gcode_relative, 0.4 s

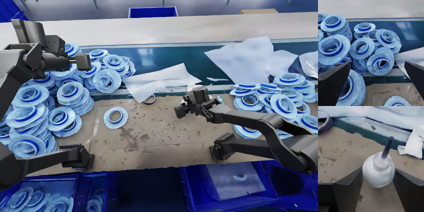R 266 -192 43, 64 27 -72, 40 -92 0, 39. L 353 301 283, 74 -2 -67, -3 -100 0, 86. Camera -98 -23 668, 50 -3 -87, -6 -100 0

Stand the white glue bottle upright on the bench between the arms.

T1 G91 G1 X-8.3 Y19.7 Z25.0 A0.0 B0.0 C0.0 S31.3
T2 G91 G1 X0.0 Y0.0 Z0.0 A0.0 B0.0 C0.0 S86.0
